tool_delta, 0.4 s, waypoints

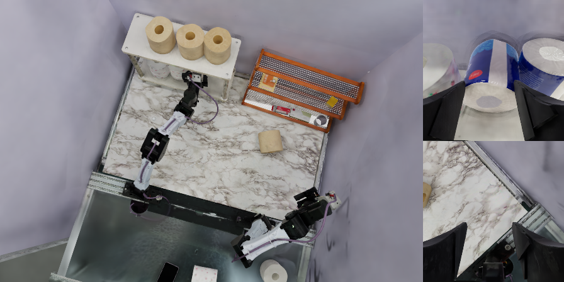R 416 1223 -41, 59 72 36, 53 0 -85, 69. L -68 1356 604, 16 -3 99, 99 0 -16, 72. Camera 1522, 0 98 18, 100 0 0

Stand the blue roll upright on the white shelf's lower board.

R500499500500500499499 L488501504500497501501
